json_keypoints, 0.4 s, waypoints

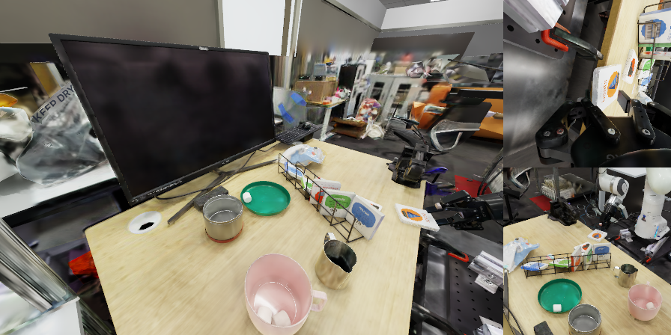R 199 -196 22, 74 27 -62, 58 22 78, 53. Camera 356 515 444, 58 -63 -51, -73 -68 1
{"arm": {"points": [110.5, -228.4, 96.0, 177.7, -203.7, -6.9, 220.0, -188.0, 50.1]}}

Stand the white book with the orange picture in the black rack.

{"arm": {"points": [123.8, -218.8, 82.6, 193.6, -193.9, -15.8, 227.2, -181.6, 27.0]}}
